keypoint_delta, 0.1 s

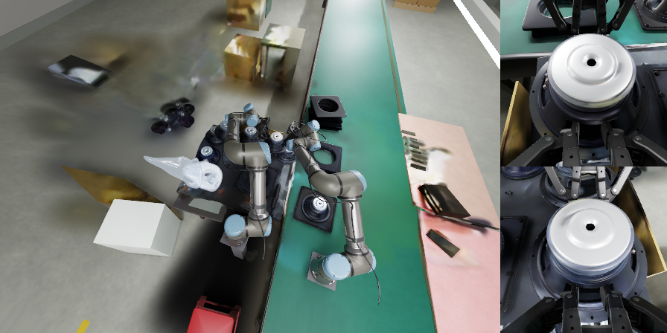R 273 1173 988, -53 82 22, 38 0 93, 32. L 155 1174 1037, 53 82 -21, -38 0 -93, 32. Camera 1304, 1 84 55, 100 -1 0

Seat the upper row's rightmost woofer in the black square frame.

R499493501499500495502500503 L502492498498501497502501505
